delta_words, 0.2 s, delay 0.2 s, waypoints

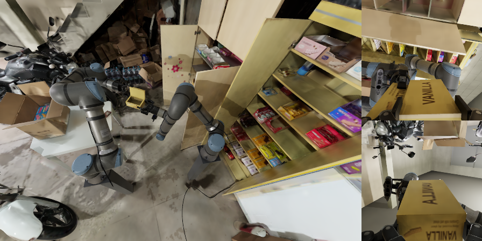R -269 756 717, -94 -22 26, -27 2 -96, 79. L -326 699 799, 96 3 -28, 8 -98 16, 80. Camera 1188, 8 80 60, 100 -10 0

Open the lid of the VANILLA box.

R right 0 tipaway 0 close 18 L right 1 away 1 tipnear 3 tipleft 1 open 7
